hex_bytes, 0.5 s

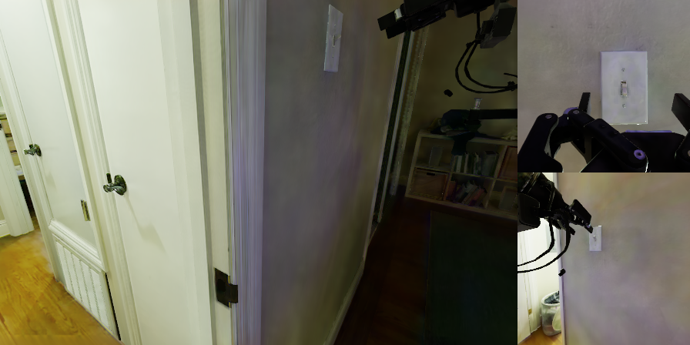R 248 -111 576, -78 36 51, -55 -1 -83, 84. Camera 236, 0 32 95, 100 -1 0

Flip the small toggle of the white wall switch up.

8037FA800800800800004
